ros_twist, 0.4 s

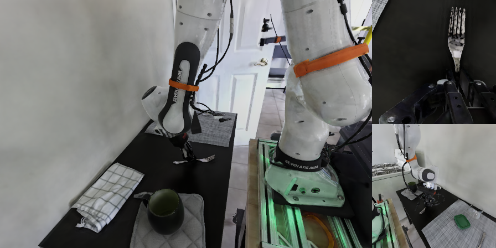R 344 -47 16, -38 -16 -91, -38 92 0, 12. Camera 176 502 556, 28 -80 -54, -95 -30 -4

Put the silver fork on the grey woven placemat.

twist: {linear: {x: 0.001, y: 0.000, z: 0.001}, angular: {x: 0.01, y: 0.01, z: -0.01}}
gripper: {position: 0.000}
